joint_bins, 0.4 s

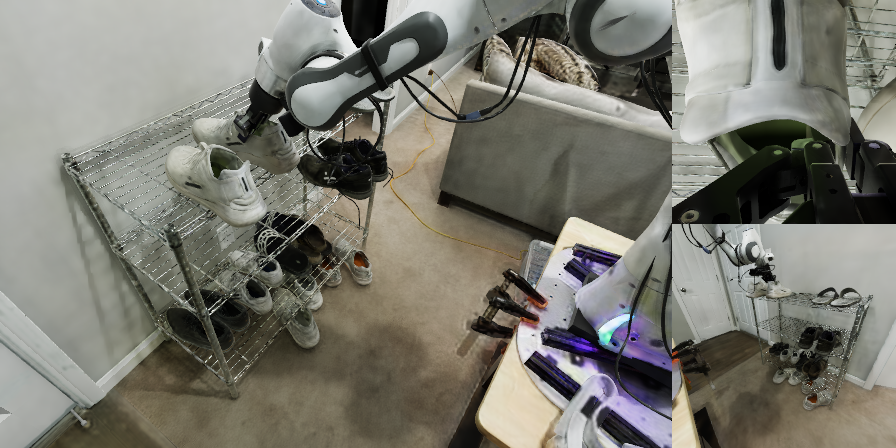R joints 16 39 -1 -88 -1 160 8, 813 212 224, 53 11 -84, -17 98 2, 13. Camera 220 673 661, 42 -58 -70, -79 -61 4

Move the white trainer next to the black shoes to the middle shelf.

128 116 128 128 129 116 127 1
